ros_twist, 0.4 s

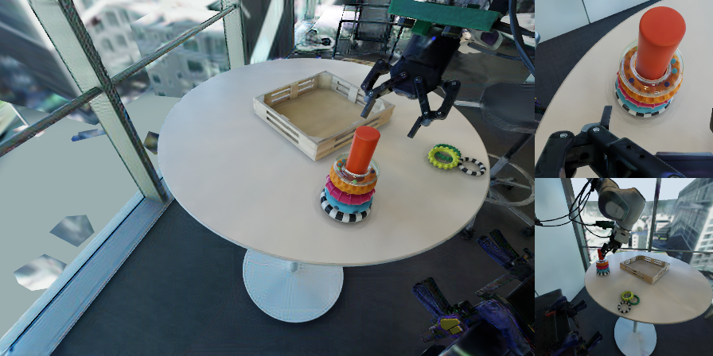R 509 114 166, -17 56 -81, 96 26 -2, 88. Camera 267 492 453, 60 -32 -73, -48 -88 -2

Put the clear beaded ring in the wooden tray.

twist: {linear: {x: -0.014, y: 0.056, z: -0.065}, angular: {x: 0.00, y: -0.01, z: 0.01}}
gripper: {position: 0.088}
